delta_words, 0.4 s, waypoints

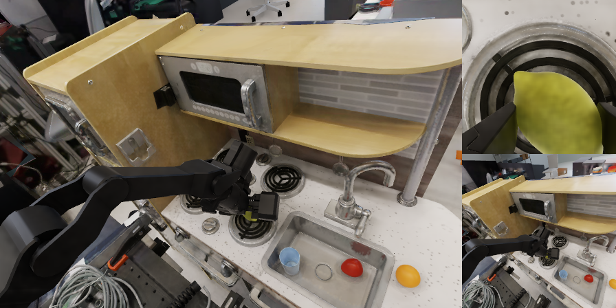R -89 556 380, 14 93 33, 95 -4 -30, 37. Camera 618, -16 67 73, 97 23 0

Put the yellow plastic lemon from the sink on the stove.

R down 6 tipaway 0 close 37
